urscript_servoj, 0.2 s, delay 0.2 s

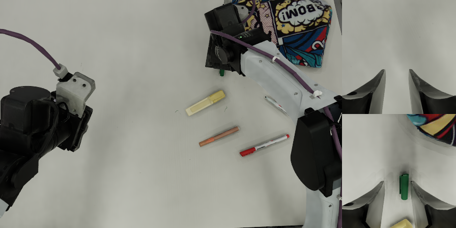R joints 20 131 102 -36 17 29, 492 -152 28, 49 -10 -87, -20 -98 0, 36. L joints -17 72 54 -34 3 13, 303 206 141, 57 -25 -78, -50 -86 -9, 30. Camera 143 0 758, 27 -1 -96, -4 -100 -1
servoj([0.3463, 2.2789, 1.7770, -0.6225, 0.2900, 0.4994]) # right
rq_move(148) # right
servoj([-0.3009, 1.2651, 0.9413, -0.5850, 0.0521, 0.2260]) # left
rq_move(163) # left

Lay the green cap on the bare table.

servoj([0.3444, 2.2840, 1.7390, -0.6073, 0.2960, 0.5151]) # right
rq_move(149) # right
rq_move(165) # left
